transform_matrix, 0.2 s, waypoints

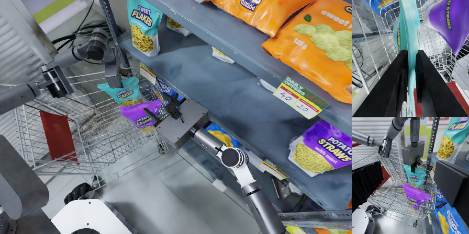R 450 29 163, 4 95 -30, 100 -5 -1, 72. L 481 319 -52, -1 1 -100, -65 -76 0, 8. Camera 242 -239 809, 30 27 -91, 67 -75 0
right matrix: 0.020 0.999 0.043 0.450 0.296 -0.047 0.954 0.029 0.955 -0.007 -0.296 0.163; gripper: 0.072
left matrix: 0.759 -0.651 -0.009 0.481 -0.651 -0.759 0.009 0.319 -0.013 0.000 -1.000 -0.052; gripper: 0.008

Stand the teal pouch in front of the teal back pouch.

right matrix: 0.017 0.999 0.047 0.452 0.297 -0.050 0.953 0.027 0.955 -0.003 -0.298 0.162
left matrix: 0.724 -0.690 -0.001 0.479 -0.690 -0.724 -0.001 0.317 -0.001 0.001 -1.000 0.003; gripper: 0.000
